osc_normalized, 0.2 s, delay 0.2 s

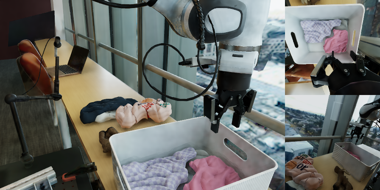R 680 -62 234, 1 0 -100, 100 -2 1, 65. Camera 295 -420 527, 35 85 -39, 92 -38 0

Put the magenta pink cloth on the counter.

[-0.033, -0.040, -0.178, 0.000, 0.000, 0.000, -0.48]
